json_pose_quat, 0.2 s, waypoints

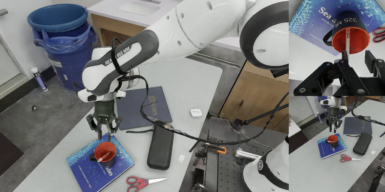R 624 44 186, -8 46 -88, -99 -16 0, 31. Camera 370 341 809, 20 -65 -73, -96 -29 0
{"arm": {"position": [0.624, 0.044, 0.186], "rotation": [0.155, -0.740, 0.629, 0.184], "gripper": 0.031}}

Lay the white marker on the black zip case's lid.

{"arm": {"position": [0.625, 0.050, 0.177], "rotation": [0.171, -0.730, 0.631, 0.201], "gripper": 0.027}}
